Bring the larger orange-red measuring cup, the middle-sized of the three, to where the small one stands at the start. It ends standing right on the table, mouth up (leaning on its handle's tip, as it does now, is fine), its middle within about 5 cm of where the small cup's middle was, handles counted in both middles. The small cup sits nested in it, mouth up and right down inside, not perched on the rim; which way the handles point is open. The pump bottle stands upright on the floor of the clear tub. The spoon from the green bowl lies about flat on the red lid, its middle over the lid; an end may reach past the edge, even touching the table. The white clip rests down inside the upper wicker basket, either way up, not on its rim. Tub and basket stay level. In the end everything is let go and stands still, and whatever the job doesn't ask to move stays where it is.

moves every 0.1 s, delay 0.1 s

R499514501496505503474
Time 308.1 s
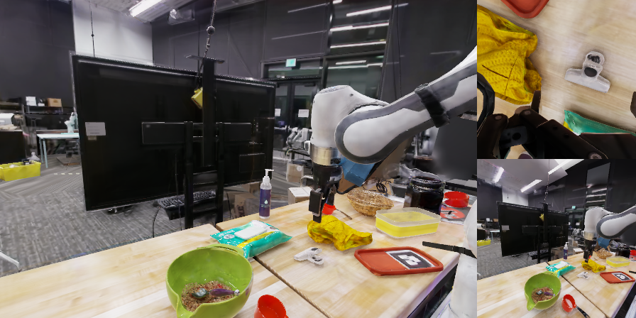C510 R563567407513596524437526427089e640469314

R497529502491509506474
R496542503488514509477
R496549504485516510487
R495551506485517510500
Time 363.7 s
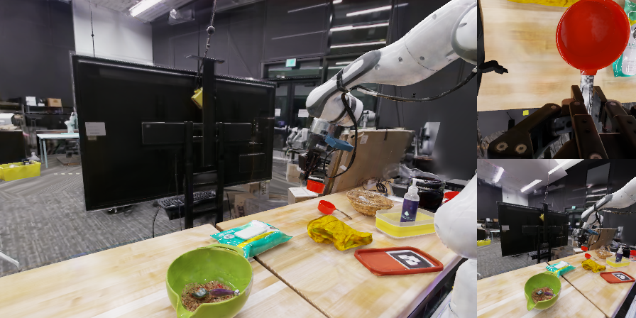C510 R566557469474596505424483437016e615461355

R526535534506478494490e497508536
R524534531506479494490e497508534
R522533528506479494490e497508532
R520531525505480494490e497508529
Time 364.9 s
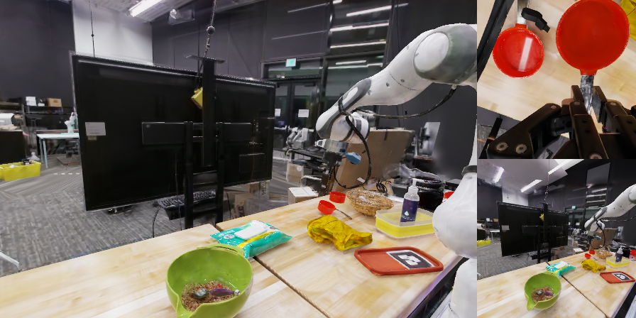C510 R592574487485599506452498412016e616465372

R490511504502494499490
R488510503502494499490
R488509503502494499490
R488509502502495500490
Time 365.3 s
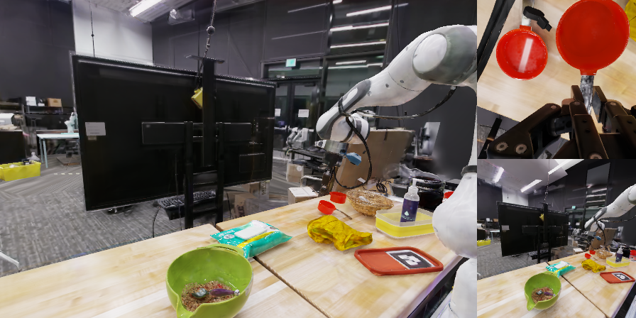C510 R593575487486599506453499412016e615466373

R487509502501495500490
R489509501501496500490
R492507501
R496504501
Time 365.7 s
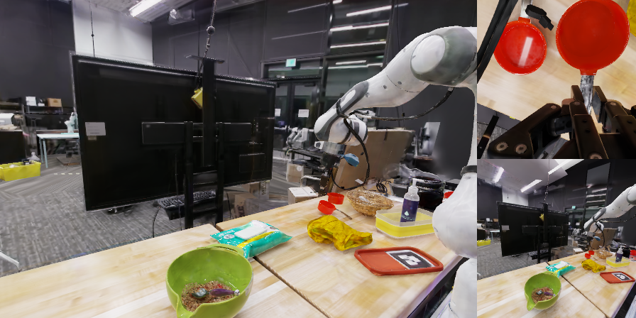C510 R590576488486599506457500410016e615466374

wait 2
R500498499
R500498499
R500498499
R500498499
R500498499
R500498499
R500498499
R500498498
R500499505500499500490e499502504
R500502520500498499490e498508517
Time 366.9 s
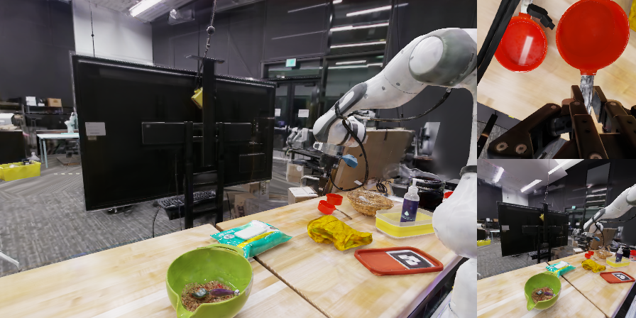C510 R590577488486599507458500409016e615466375

R501507539500495499490e496516534
R502514555500493498490e495526550
R504521560499492497490e495532558
R504523551498494497490e495531553
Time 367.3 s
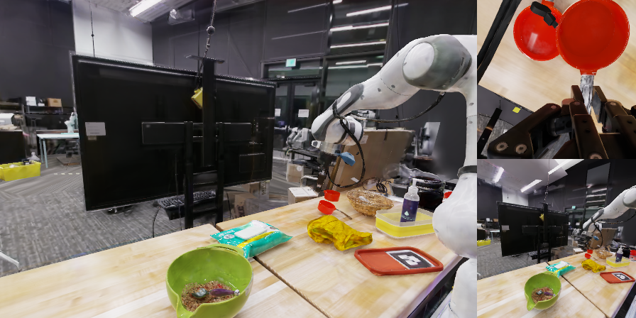C510 R590576497486598510461503408016e614469380

R503520534497496498490e497524539
R503514519497497499490
R502508509497498499490
R503504503497498499490
